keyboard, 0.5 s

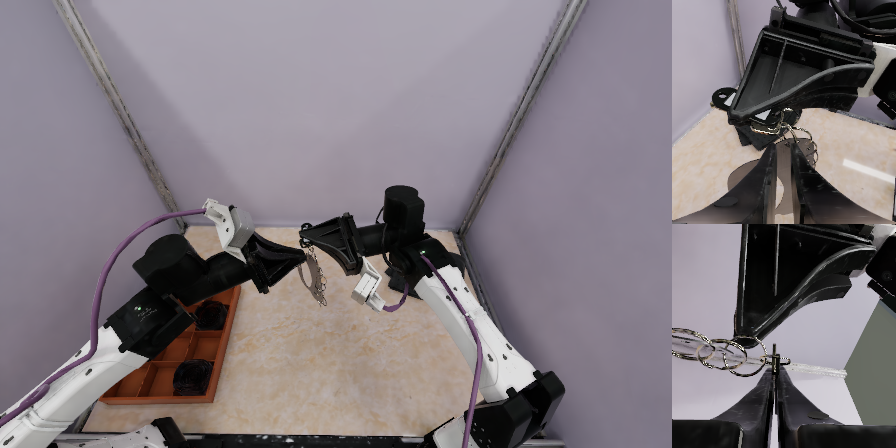R -47 388 349, -96 1 -27, 5 -98 -20, 4. L -61 402 319, 89 -12 43, 43 -1 -90, 8. Camera 857, 1 71 70, 100 -2 0

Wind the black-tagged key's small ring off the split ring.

R> d6 f1 w3 e12 x4 L> r4 s1 k3 j6
